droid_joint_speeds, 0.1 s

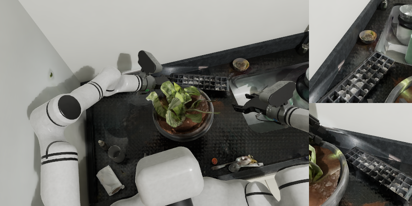R joints -9 106 -51 -121 -112 -90 148, 340 -315 218, 69 29 -66, 39 -92 1, 62. L joints -98 -86 16 -52 149 30 -87, 491 -90 209, 28 -69 -67, -93 -37 -1, 44. Camera 1 1 960, 49 1 -87, -18 -98 -11

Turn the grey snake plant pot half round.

[0.00, 0.00, 0.00, 0.00, 0.00, 0.00, 0.00, 0.00, 0.01, -0.02, 0.01, 0.03, 0.00, 0.01, -0.01, 0.30]
